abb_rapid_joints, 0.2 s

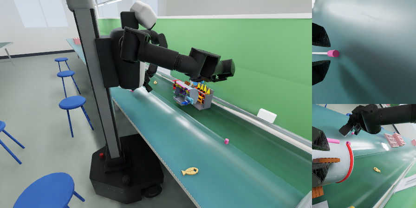R joints -79 -30 88 -63 -62 25 77, 465 -6 239, -39 81 -44, 86 15 -48, 23. L joints 84 157 13 -121 147 32 53, 55 384 34, -36 60 -71, -76 -63 -15, 24. Camera -78 -940 647, 23 83 -51, 96 -27 0
T_ROB_R: MoveAbsJ [-79.4,-30.0,87.8,-63.4,-62.1,24.8,77.2], vmax, fine, tool0;
T_ROB_R: g_MoveTo 22.7;
T_ROB_L: MoveAbsJ [84.4,157.5,12.9,-121.2,147.0,32.4,52.7], vmax, fine, tool0;
T_ROB_L: g_MoveTo 24.0;

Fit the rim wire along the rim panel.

T_ROB_R: g_MoveTo 24.3;
T_ROB_L: MoveAbsJ [85.8,156.6,12.0,-119.5,144.7,32.7,50.8], vmax, fine, tool0;
T_ROB_L: g_MoveTo 29.6;
